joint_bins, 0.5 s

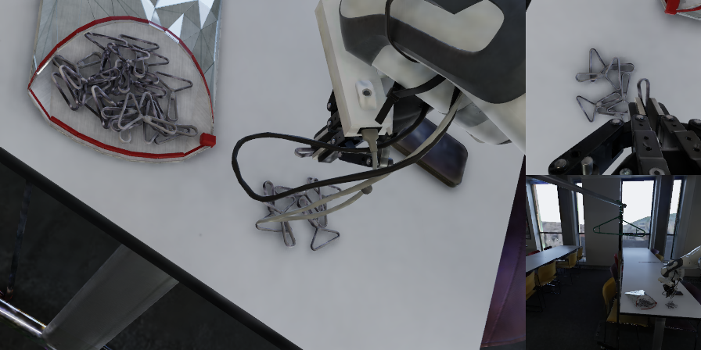R joints -15 43 -13 -90 14 130 60, 635 -293 89, 1 4 -100, 100 -7 0, 10. Camera 302 210 696, 38 -52 -76, -22 -85 47

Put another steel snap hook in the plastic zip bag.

128 134 128 142 128 120 130 0
